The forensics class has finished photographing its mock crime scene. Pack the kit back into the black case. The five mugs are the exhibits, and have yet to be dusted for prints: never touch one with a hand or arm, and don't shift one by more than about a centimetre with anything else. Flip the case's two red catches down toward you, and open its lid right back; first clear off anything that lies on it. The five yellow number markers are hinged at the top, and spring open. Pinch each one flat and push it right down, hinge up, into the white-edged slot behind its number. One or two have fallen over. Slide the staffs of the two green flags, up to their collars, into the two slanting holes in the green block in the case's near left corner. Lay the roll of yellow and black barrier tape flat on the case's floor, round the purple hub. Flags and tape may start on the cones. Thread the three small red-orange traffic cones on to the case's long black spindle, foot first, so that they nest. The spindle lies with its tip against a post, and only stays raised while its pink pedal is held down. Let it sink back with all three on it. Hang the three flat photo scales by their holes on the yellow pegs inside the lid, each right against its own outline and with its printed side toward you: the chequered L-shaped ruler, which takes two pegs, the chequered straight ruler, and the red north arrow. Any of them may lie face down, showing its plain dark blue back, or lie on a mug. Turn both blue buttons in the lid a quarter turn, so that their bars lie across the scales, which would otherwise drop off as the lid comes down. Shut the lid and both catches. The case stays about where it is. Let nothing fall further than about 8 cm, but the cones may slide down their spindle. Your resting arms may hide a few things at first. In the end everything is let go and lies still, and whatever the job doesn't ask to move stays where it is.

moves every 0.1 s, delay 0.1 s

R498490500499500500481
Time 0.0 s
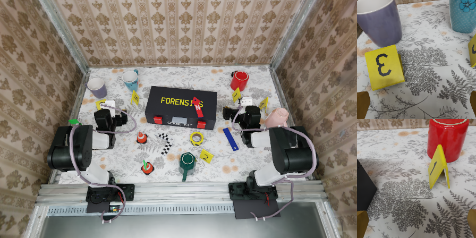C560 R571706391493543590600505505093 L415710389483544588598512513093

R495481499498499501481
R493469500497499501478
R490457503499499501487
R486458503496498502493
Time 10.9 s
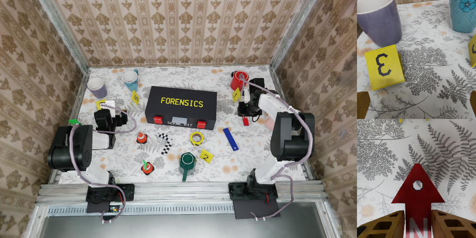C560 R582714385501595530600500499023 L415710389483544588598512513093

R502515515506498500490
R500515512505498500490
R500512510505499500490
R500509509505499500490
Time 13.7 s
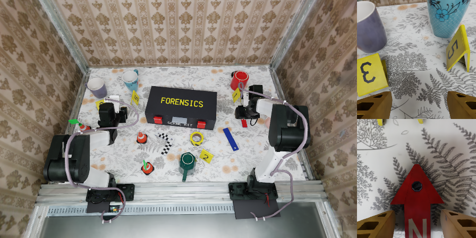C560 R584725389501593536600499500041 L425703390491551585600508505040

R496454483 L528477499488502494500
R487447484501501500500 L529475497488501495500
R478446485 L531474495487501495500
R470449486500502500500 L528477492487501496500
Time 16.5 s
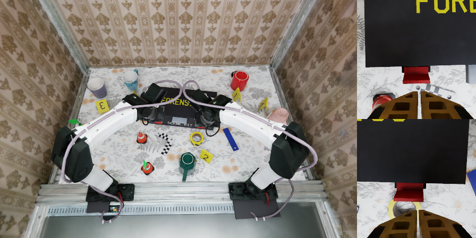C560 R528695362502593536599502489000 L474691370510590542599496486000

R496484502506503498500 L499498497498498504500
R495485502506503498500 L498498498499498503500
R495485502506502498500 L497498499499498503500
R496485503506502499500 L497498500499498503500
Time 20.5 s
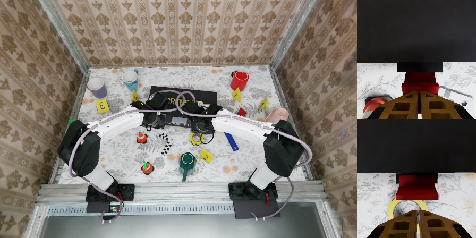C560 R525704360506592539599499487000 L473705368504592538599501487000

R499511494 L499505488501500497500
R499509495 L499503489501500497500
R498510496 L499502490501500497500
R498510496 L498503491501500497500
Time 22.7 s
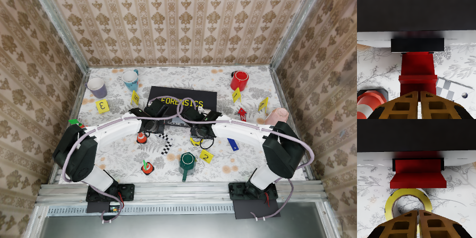C560 R524708357504592540599502486000 L473708363507592539599498487000

R501468492 L495472489
R501457494 L492467488
R502454502 L486468495500500501500
R505457506500501498500 L480470501
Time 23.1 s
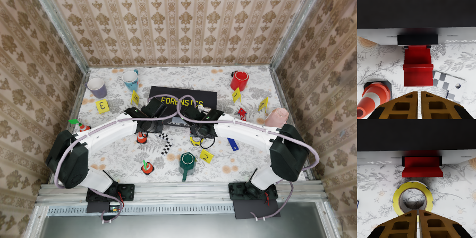C560 R523698356501591542599505487000 L472699361510591541599496486000

R510472509499501497500 L471474508501501501500
R512483512498500496500 L465474515502501501500
R513491513498500495500 L468476515503503501500
R509494512498499496500 L470474516504505501500
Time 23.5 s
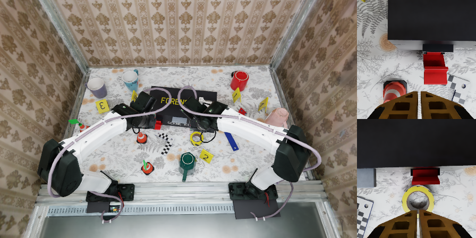C560 R524691359501590543599506485000 L462693364509589545599495490000

R505496510498498496500 L470473517505506501500
R504499510498498496500 L468471519506506502500
R503500508498499496500 L469471518507506502500
R503501506498499496500 L474473516506507502500
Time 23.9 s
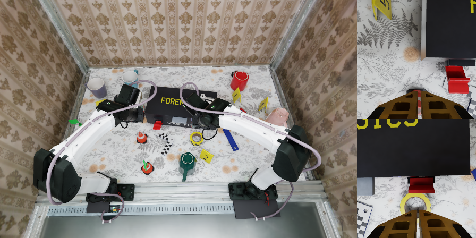C560 R525690361501590543599505485000 L452686370510586550599495489000

R502501505498499496500 L479477513505507502500
R502500505498499497500 L485480511504506502500
R502500505498499497500 L488482509504505502500
R502500505498499497500 L490483508504505502500
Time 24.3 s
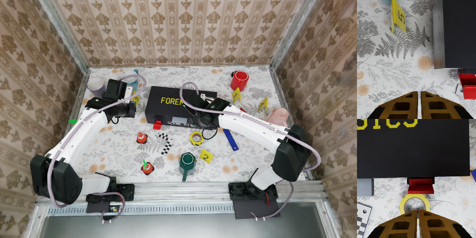C560 R525690362502590543599505486000 L445683373510584553599497487000

R502501504498499497500 L490483508504504502500
R502501501498499497500 L491483508504503502500
R502501500 L492483508504503501500
L494484507504503501500
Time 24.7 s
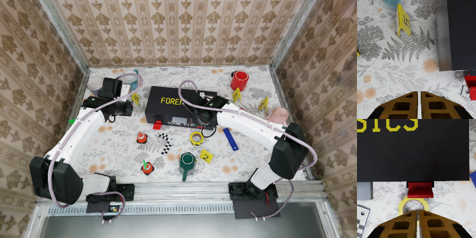C560 R525690363504591542599502487000 L443681374509583554599498485000

L493484507504502501500
L493484508504502501500
L494484508504502501500
L496485507504502500500
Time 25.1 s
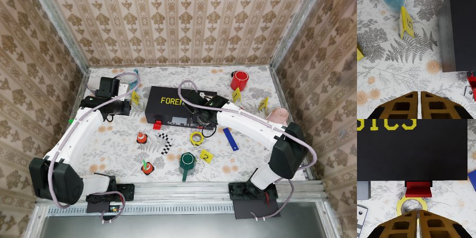C560 R525690362504591541599501487000 L441680375509583555599499485000

L498486506503502500500
L498486506503502500500
L498486506503502500500
L498487506503502500500
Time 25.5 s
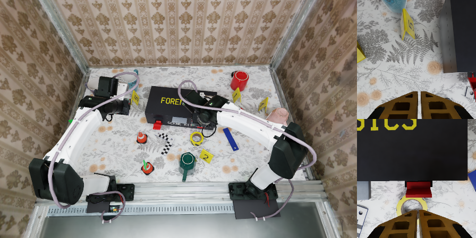C560 R525691362504591541599501487000 L440679376510582556599499484000

L499491504
L500497501
hold
hold
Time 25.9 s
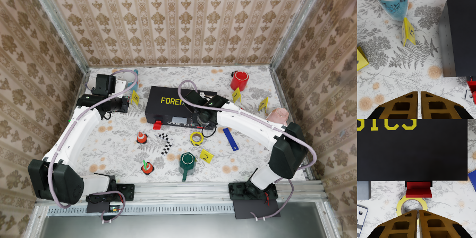C560 R525691363504591541599501487000 L440676377511581558598500483000

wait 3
R501507505
R502515511
R503522514499501500500
R501527515
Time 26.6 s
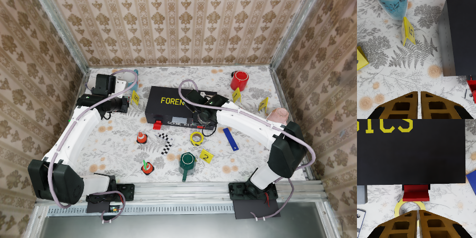C560 R527692365506591541599500484000 L440676377511581558598500482000

R499527509
R497526503499498502500
R495521497500497502500
R494519494500497502500
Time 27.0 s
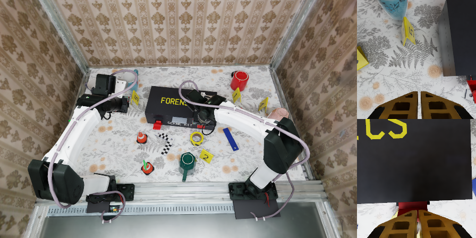C560 R528698368507591541599500484000 L440676377511581558598500482000

R494516490499498502500
R494513488499498502500
R492513483500498503500
R492514479500498503500
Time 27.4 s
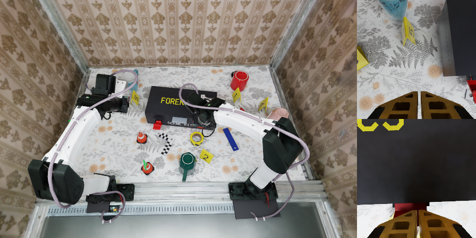C560 R527701366507591540599499484000 L440676377511581558598500482000

R494512479
R495508483501500503500
R495505487502501504500
R495505487502500504500
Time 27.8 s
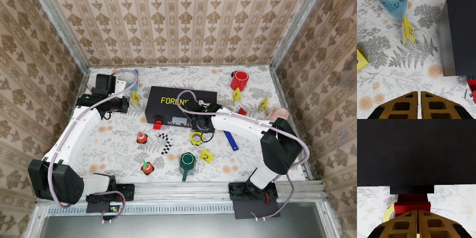C560 R527705362508592538599498485000 L440676377511581558598500482000

R496506487502500504500
R497504489502500504500
R497504490502500504500
R497504490502500503500
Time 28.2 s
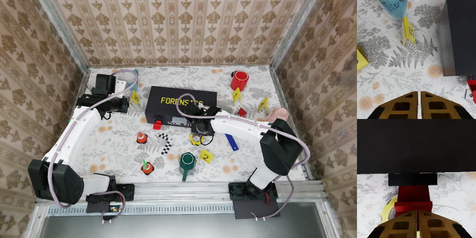C560 R526707360507592538599498485000 L440676377511581558598500482000

R497505490502500503500
R497503491502500503500
R498501493502500503500
R498500494502500503500
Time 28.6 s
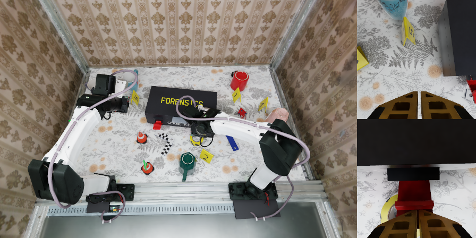C560 R526708359507592539599499485000 L440676377511581558598500482000

R498500494502500503500
R498500494502500503500
R499499495
R499499498
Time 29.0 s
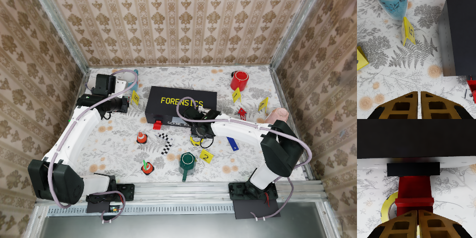C560 R526708358506592540599500485000 L440676377511581558598500482000

hold
hold
hold
hold
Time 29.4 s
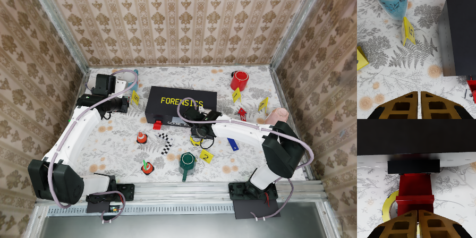C560 R525708358505591540599501485000 L440676377511581558598500482000

hold
R500490495 L490503496501497499514
R499480491 L480505492503495498508
R498475489 L469509486505493497515
R498473490 L465510481507493495508
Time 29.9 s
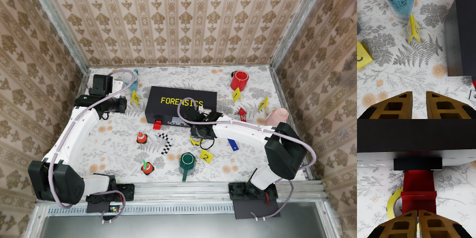C560 R524705356502591541599504486000 L434679375507581558599499490012

R498475493500501497500 L468506483510495495507
R495480497501501496500 L470504487512496496514
R492484499503501495500 L471505488513497497514
R489486502504501495500 L469506488514497498507
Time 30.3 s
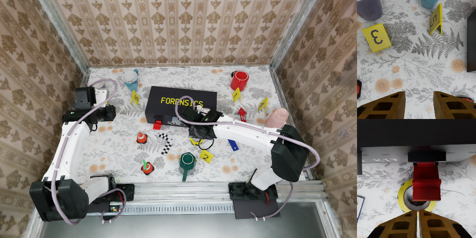C560 R521699354501590543599505487000 L420682368503578563600495502031

R493492503503502495500 L481502493512500499500
R491497506503502494500 L482501494512500501514
R488500508504502493500 L479502494513500502514
R481498510506502493500 L469507488514497502507
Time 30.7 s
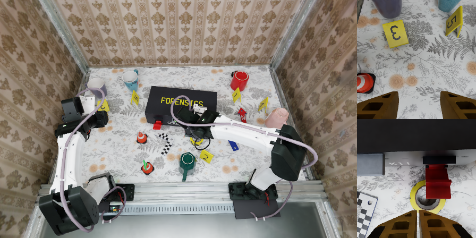C560 R516696355502588548599505486000 L411684364499573569599493509044

R485499508505502494500 L479504492512499502500
R485498510506502495500 L481501494513501504513
R484497511507502495500 L478501494514501505513
R478496513509502495500 L469504489514498506507
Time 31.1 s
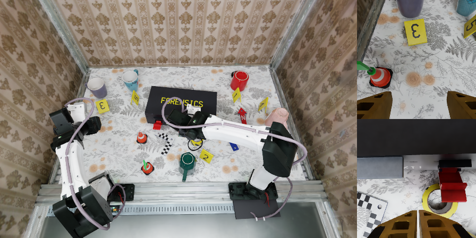C560 R510695357503585553599504486000 L400687359492567574598493517056

R476497513509502495500 L469505489514498507500
R478498513509502495500 L475502493514500509500
R482498513508502496500 L480500496513502509500
R486498511506502497500 L486497499511503509500
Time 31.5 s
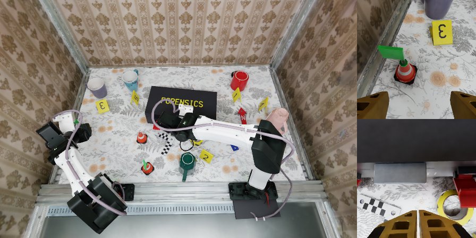C560 R503695358505580559599503487000 L388691353482561577596494527056

R489498510505502497540 L489495500510503509500
R490499509504502498540 L492498500509503507500
R492500508504501497540 L493501499507503506500
R493502507503501497540 L495502500506503506500
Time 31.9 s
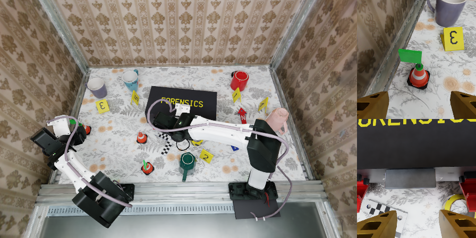C560 R501694360506578562599504486046 L383690352477555580596497529056

R493502507503501497540 L497502501505503505500
R492502507502501498527 L499504501504503504500
R493502507502501498511 L498505500504503504500
R494501506 L497506499504502504500
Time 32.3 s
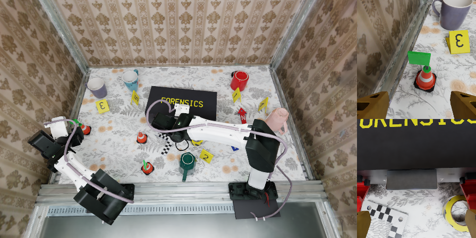C560 R501694360506577563599504486092 L381690351475553581596500530056

R494502506 L498506500504502503500
R494502506 L501504501503503503500
R494502506 L503503502503504503500
R496502504 L504503502503504502500
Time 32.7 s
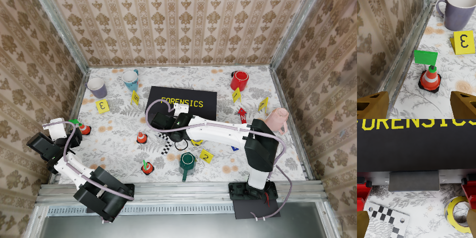C560 R499694361507577564599504485092 L379690351473551582595500531056

R499502502 L504504502502504502500
L505504502502503502500
L504504502501503501500
L503501501
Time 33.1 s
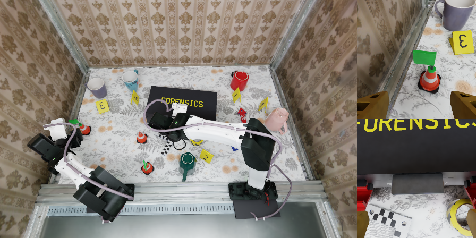C560 R499694362507576564599503485092 L380692351475550583596501529056

L502498502
hold
hold
hold
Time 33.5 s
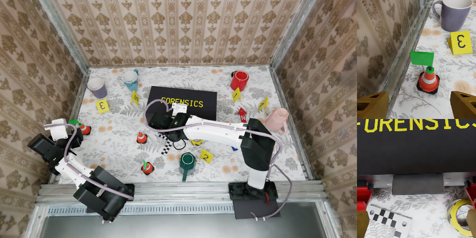C560 R499694362507576564599503485092 L380691351475549583596502528056

hold
L499506508500502500500
L497510516500505499500
R501507506 L494516525499508499500
R501512511 L493514529500509500500
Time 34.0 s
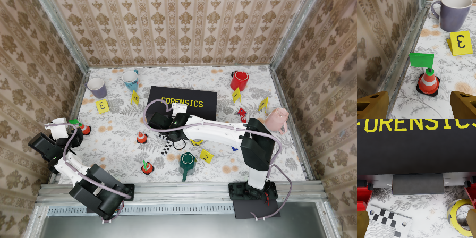C560 R499694362508576564599503485092 L380695354479551584597500524056

R502513511499499499500 L492505524501507502500
R501516514 L490492523504506505500
R502517516 L489487523505504506500
R503520516 L489489523505504505500
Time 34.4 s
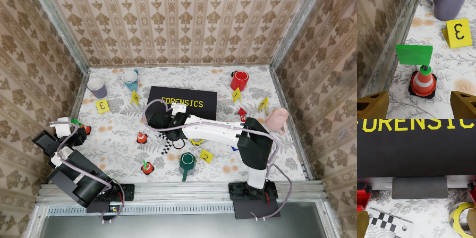C560 R498696365508576565599502485092 L379702359486553583598497518056

R503519510 L491490518504503504500
R503518507498497500500 L491490516503501504500
R502517506498497500500 L492489516503501504500
R502517507498498500500 L492491517503500503500
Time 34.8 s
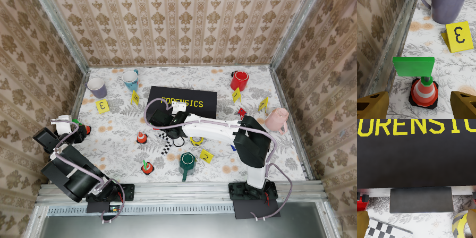C560 R499699367508575565599502486092 L379702363488552585599498515056

R503518508497498500500 L490493515502499502500
R503517505497498500500 L489492513502498502500
R503516505497498500500 L488492513502498502500
R503516504497498500500 L488493513502497502500
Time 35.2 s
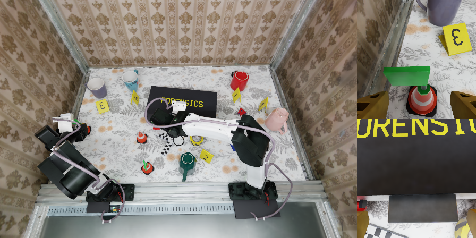C560 R499701369508575565599502486092 L379703365490551585599499512056

R503516504497498500500 L489493512501497502500
R503515502497498500500 L489492509501496501500
R503513501497498500500 L488491507501496501500
R503512500 L488491507501496501500
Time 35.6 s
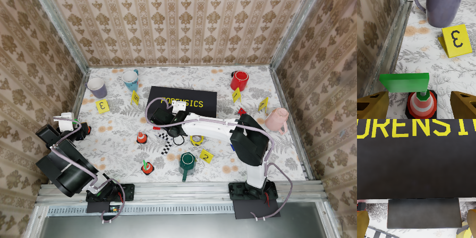C560 R499702370508575565599502486092 L379704367490551586599499512056

R503512500497499500500 L488492506501496501500
R504512500 L489493506501496501500
R503510500 L491494505500497501500
R501506500 L495497503
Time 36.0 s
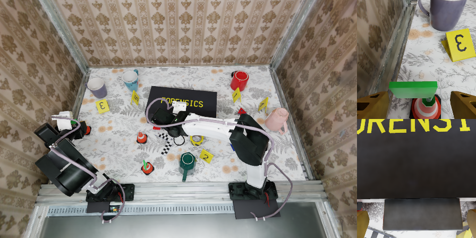C560 R500704370508577564599501486092 L377702368488550586599500514056

R499503500 L498499501
hold
L501503499
L501502499
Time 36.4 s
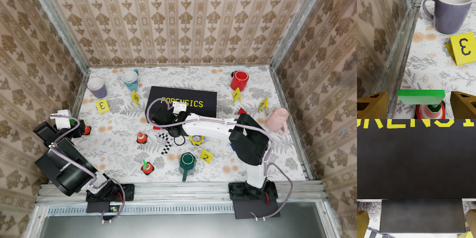C560 R499705370507577563599502487092 L376701368486550586599501515056

L501502499
L501501499
L501501499
L501501499
L501501499
L501501499
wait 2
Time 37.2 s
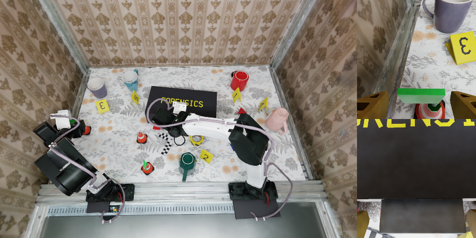C560 R499705370507577563599502487092 L376701368487551585599500515056

hold
hold
hold
R501500500500500500474 L501499501501500500471
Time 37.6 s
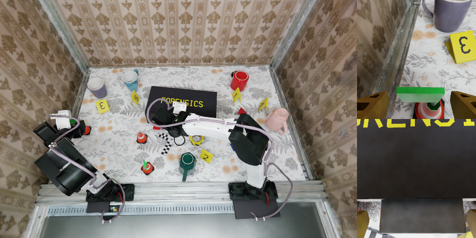C560 R499705370507577563599502487092 L376702368487551585599500515056

R501499500500500500474 L501499501501500500471
R501499500501500500487 L500500500501500500484
R498498500 L500499500501500501492
R498498500 L500499500501500501492
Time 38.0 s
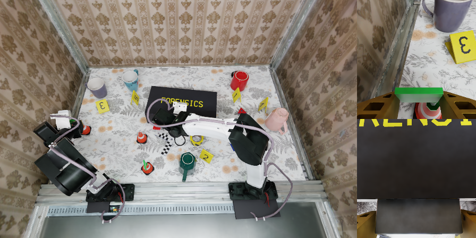C560 R500705370508577563599501487070 L376702368487551585599500515035

R498498500 L501499501501500501492
R499492501
R499486502
R499480503502499501500
R499474504
R499468506503500501500
R499462508504499501500 L501502499
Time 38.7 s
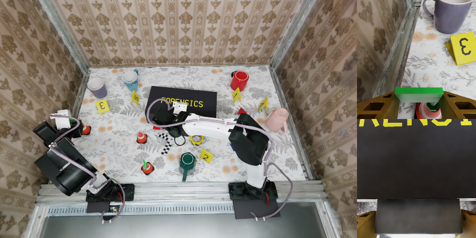C560 R500705370508577563599501486070 L376701369487550586599501515035

R499458510505499501500 L501502499
R500454511507500501500 L501503498
R500450513508499501500 L501502498
R501448515509499500500 L501502499
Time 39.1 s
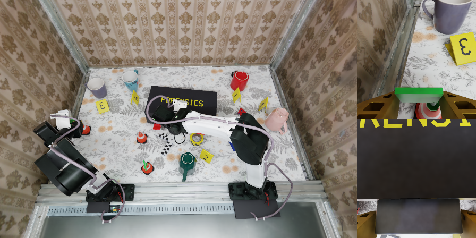C560 R500702371508579561599500486070 L376701368487550586599501515035

R502446517510499501500
R502443519511499501500
R502442521512499501500
R503439523513500501500
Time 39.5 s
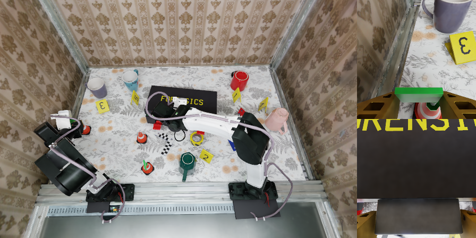C560 R500698371509580560599499487070 L376702368487550586599500515035

R503438526514500501500
R503438527515500502500
R503439529515500502500
R504440531516500502500
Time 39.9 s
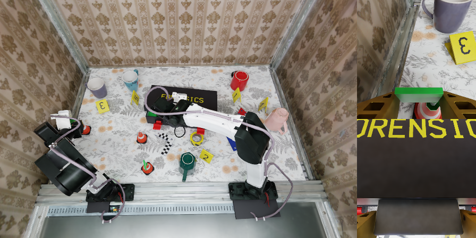C560 R500693373509580560599498487070 L376702368487550586599500515035

R504439533516500502500
R504440534516501502500
R504441536517501503500
R504444537517501502500
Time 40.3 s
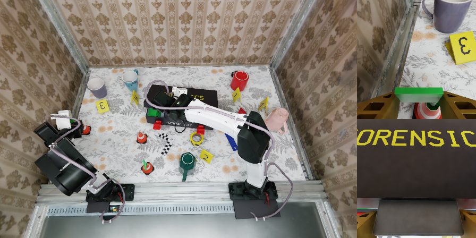C560 R501686377509578561599498488070 L376702368487550586599500515035

R504448536517501502500
R504449538517502502500
R505451538517502502500
R504454538517502501500
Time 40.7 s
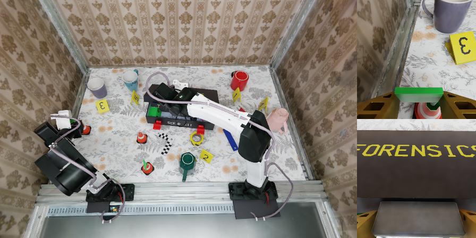C560 R501680382507576565599500488070 L376702368487550586599500515035

R504458537516501500507
R504459537515501499500
R504461537515501499500
R504463537514500499500
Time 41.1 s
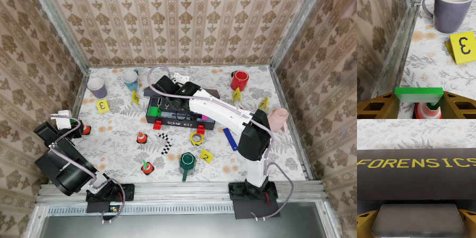C560 R502675387508572569599502487070 L376702368487550586599500515035

R504466536513500499500
R504467536513500499500
R504468537513500499500
R504470537513500499500
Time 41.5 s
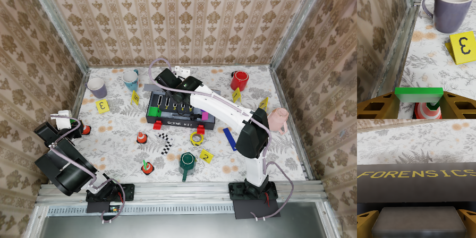C560 R503671393508569571599502486070 L376702368487550586599500515035

R504471537513500499500
R504472537512499499500
R504473537512499499500
R503475536511499499500
